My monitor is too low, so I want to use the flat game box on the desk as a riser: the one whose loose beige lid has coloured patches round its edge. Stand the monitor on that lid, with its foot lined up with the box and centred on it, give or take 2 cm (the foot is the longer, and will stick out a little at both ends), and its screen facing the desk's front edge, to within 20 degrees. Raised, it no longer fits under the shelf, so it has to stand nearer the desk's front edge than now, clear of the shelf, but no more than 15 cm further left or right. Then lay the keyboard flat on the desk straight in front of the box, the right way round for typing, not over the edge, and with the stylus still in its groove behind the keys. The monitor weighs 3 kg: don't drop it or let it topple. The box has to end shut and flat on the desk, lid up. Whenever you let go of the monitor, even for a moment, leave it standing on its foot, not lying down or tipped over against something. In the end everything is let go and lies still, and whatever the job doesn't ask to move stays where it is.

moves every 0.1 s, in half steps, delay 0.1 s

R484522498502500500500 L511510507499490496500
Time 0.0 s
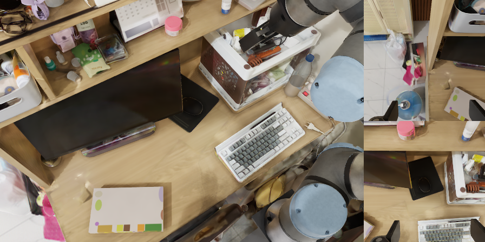C561 R545629377478589539585499553088 L389627285478588542586496552088

R470542497503502503500 L520518513496478493500
R442582494507504504500 L540536524491458486493
R420612491509504506500 L554550533488442481493
R396644487513506507500 L570566543485426476488
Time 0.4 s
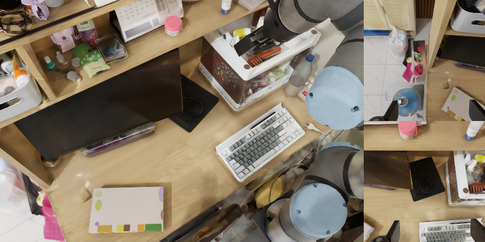C561 R540635377477589540585498552088 L392629287477590538579494561088

R380666486515506508500 L581576550482414471488
R370682483517508508500 L589582556481406469487
R364690482516508510500 L595586560479400468489
R363694481516508510495 L597588560479398468487
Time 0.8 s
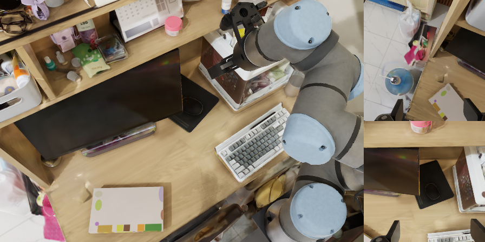C561 R526655375476585546587498549088 L401639293479595523551491585075

R363696481516508510495 L599588561479398468488
R364696482516508510494 L601588561479396468488
R364696482516508510490 L601588561477396468489
R365696480516508510500 L595582558478402470489
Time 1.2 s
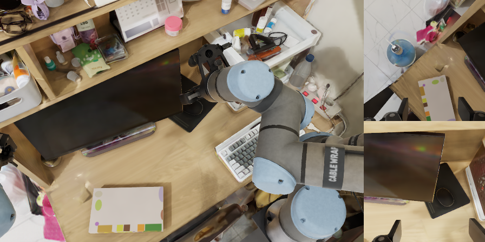C561 R508679374474581553589498546083 L413649300487599506509495599064

R365696480517508508500 L590578554480408471490
R367696480517508508500 L576566545483424475492
R367696480517508508500 L565554538486436480494
R366698482516506510500 L545536527489456485500
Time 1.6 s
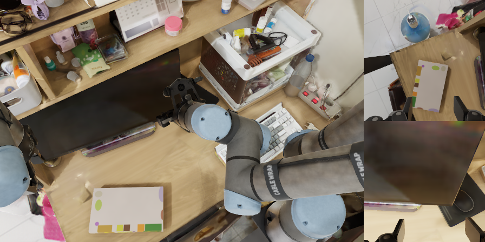C561 R491703372473576559590498543078 L423658306498600496473504596054

R366698482516506510500 L529522517494474490500
R366698484516506510500 L516512510497486495500
R364698484516508510500 L509506504499494498500
R368694491516506510500 L503502503
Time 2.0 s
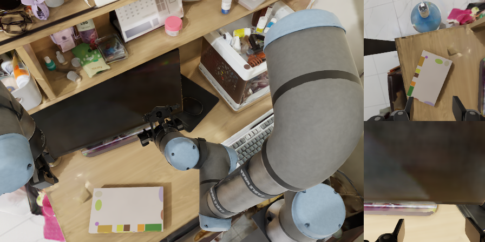C561 R475726370472571565591499541078 L427661308502600493463507592052

R371688496517506508500
R377680506517504508500
R383672515517504508500
R390662523517502508500
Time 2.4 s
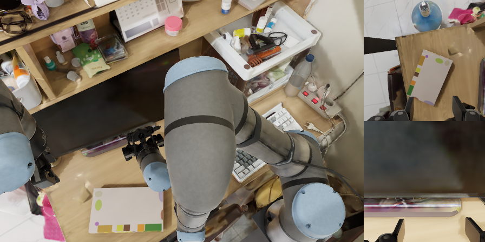C561 R459748370471565570592500539078 L427661308503600493462508592052

R395654528517502508500
R409632528515500506500
R422614526513500505500
R446580520509500504500
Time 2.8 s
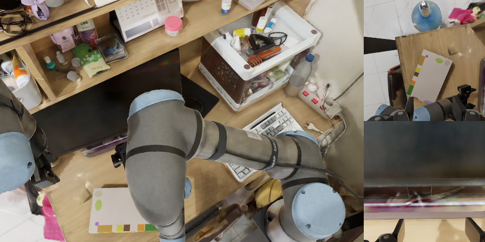C561 R446765373469559574592500538078 L427661309503600493462508592052

R466552512
R482528508
R493514504
R497508503
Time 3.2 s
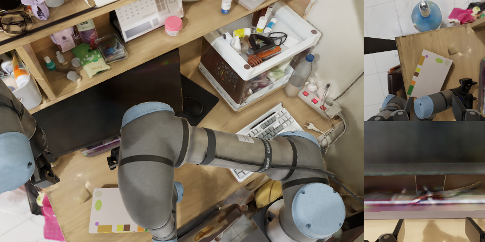C561 R442771374469557576592500538078 L427661309503600493462508592052

R500504502
hold
hold
hold
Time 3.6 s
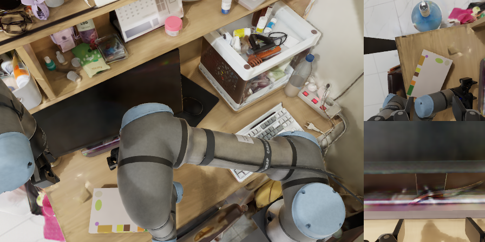C561 R442772375469557576592500538078 L427661309503600493462507592052

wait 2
R494500515
R487502530
R477504552
R469508569
R466508580
R463510586
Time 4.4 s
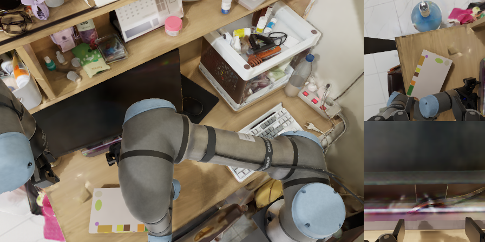C561 R439773381469557576593500538078 L427661309503600493462507592052

R466508580
R468508573
R477506552499498498460
R486506534499498498460
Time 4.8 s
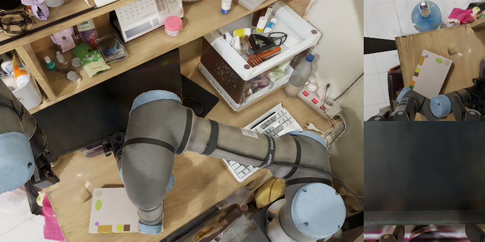C561 R435773390469557576592500538078 L427661309503600493462507592052

R491504519500498500460
R496502509
R497502503500500500460
R500500502500500500460
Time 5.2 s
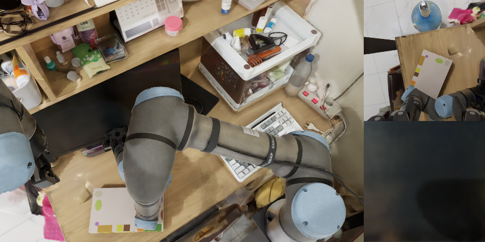C561 R434774392468557575592500539050 L427661309503600493462507592052

R501502502500502500460
R501500502500502500460
R502500500500502500460
hold
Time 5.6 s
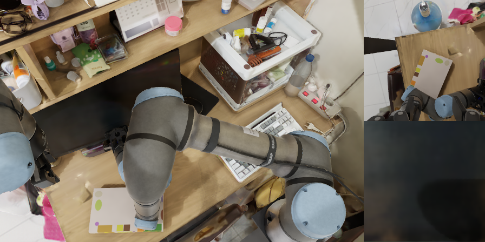C561 R434774392468557576592500539050 L427661309503600493462507592052

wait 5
R502496500
R502494500
R502494500
R502494500
R502494500
R500494502
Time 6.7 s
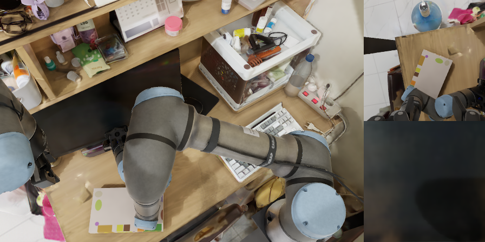C561 R434774392469558575592500538050 L427661309503600493462507592052

R500494502
R500494502
R500494502
R500494502
R500492502
R500488502
R500486502
R500484502
R500484502
R498484501
R498484501
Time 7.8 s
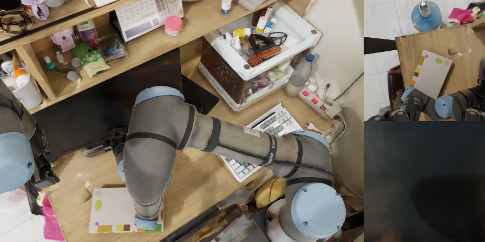C561 R435774392469558575592499538050 L427661309503600493462507592052

R496484501
R496486501
R496486501
R496486501
R496486501
R496484501
R496482501
R496482501
R496482501
R499482496
R502484492
R506484485
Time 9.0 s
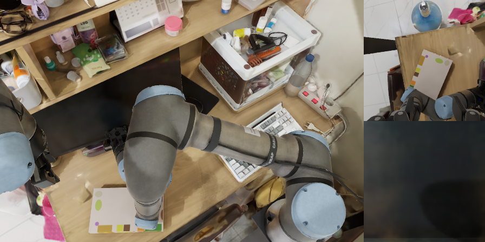C561 R436773392469558575592499538050 L427661309503600493462507592052

R509484478
R513484472
R516484469
R519486465
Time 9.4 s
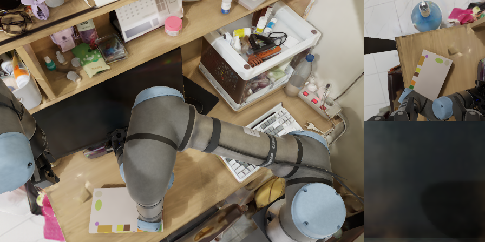C561 R438773390469558575592499538050 L427661309503600493462507592052

R519486465
R519486465
R521486466
R521486466
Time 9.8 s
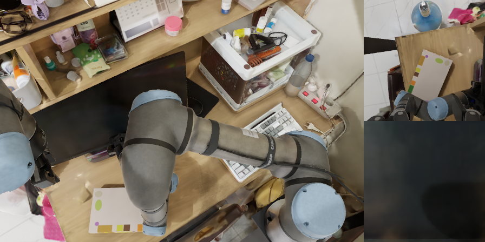C561 R441773385469558575592499538050 L427661308503600493462507592052

R521486464
R521486464
R519486463
R519486465
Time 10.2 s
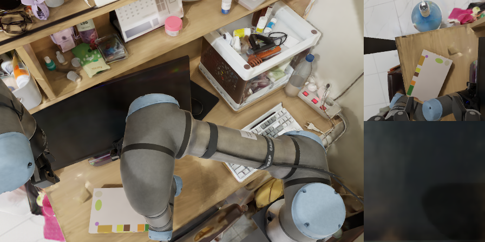C561 R444773381469558575592499538050 L427661308503600493462507592052

R519486465
R519486465
R521486466
R521486464
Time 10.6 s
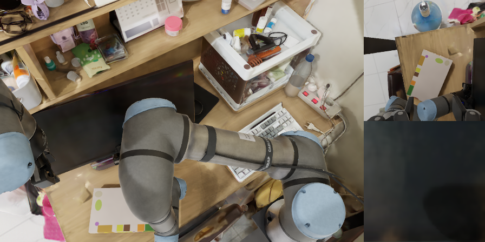C561 R447773376469558575592499538050 L427661308503600493462507592052

R521486464
R521486464
R521486464
R521486466
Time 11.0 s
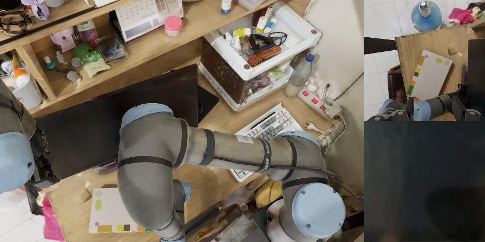C561 R450773373469558575592499538050 L427661308503600493462507592052

R521486466
R521488466
R521488466
R521488466
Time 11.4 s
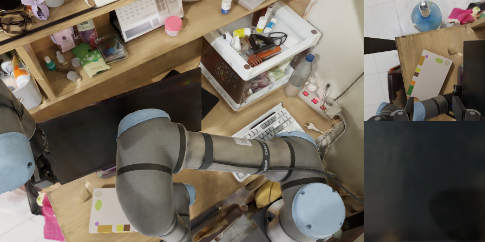C561 R453772369469558575592499538050 L427661308503600493462507592052

R519488465
R516488469
R514488475
R509488481
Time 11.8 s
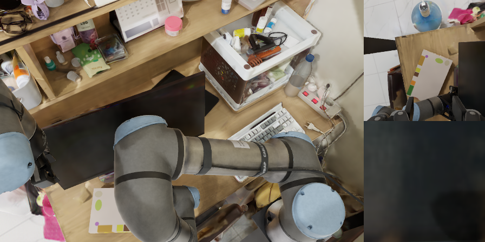C561 R456772365469558575592499538050 L427661308503600493462507592052

R505490487
R502494490
R500498492
R500500492
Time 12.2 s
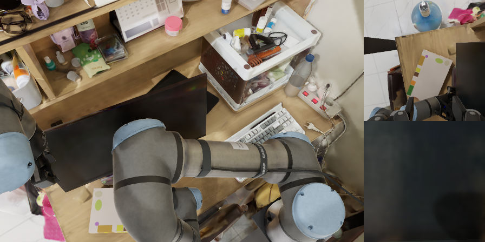C561 R457772363469558575592499538050 L427661308503600493462507592052

R499504494
R499504494
R499500496
hold
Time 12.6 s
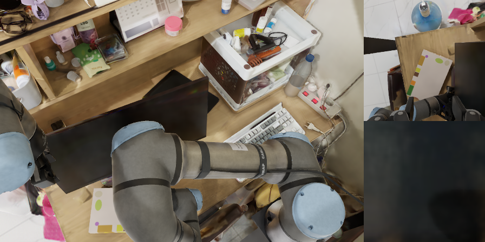C561 R457773363469557576592500538050 L427661308503600493462507592052

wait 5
R496500499
R496502501
R496500501500498500538
R496500499500498500538
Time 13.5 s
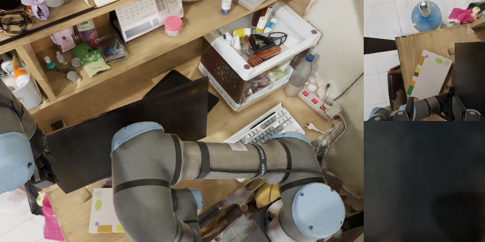C561 R457773363469557576592500538050 L427661308503600493462507592052

R506486477500500500538
R515474454500500500538
R531450423489502495536
R545430400475502492519
